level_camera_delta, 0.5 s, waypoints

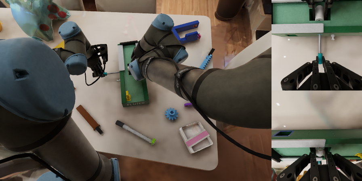R -81 712 504, -47 88 -5, 10 0 -99, 30. L -236 723 487, 16 99 2, 10 0 -99, 17. Camera 758, -7 88 46, 100 8 0

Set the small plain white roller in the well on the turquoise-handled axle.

R500507499500500500470 L500500500500500500483
